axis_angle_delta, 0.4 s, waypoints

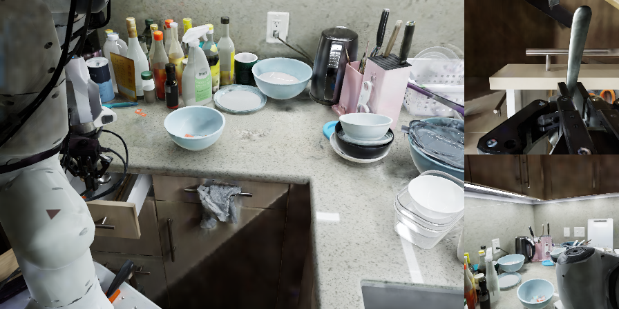R 262 279 32, -11 -8 -99, -50 86 -1, 9. Camera -208 -515 766, 65 47 -60, 58 -81 0

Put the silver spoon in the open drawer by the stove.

position: 5.9 6.3 -5.8; rotation: 0.61 -0.78 -0.11 9.4; gripper: 0.0
